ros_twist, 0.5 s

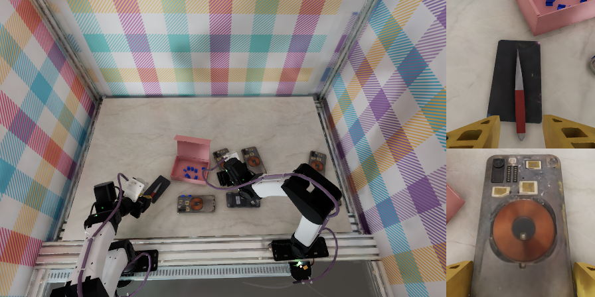R 327 -79 27, 66 21 -72, 32 -95 2, 72. L 223 260 67, 58 -40 -71, -56 -83 1, 31. Camera -123 7 965, 51 -6 -86, -8 -100 2

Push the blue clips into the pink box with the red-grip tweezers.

right_twist: {linear: {x: 0.000, y: 0.000, z: 0.000}, angular: {x: 0.01, y: 0.01, z: 0.00}}
right_gripper: {position: 0.055}
left_twist: {linear: {x: 0.000, y: 0.000, z: 0.000}, angular: {x: 0.00, y: 0.00, z: 0.00}}
left_gripper: {position: 0.032}
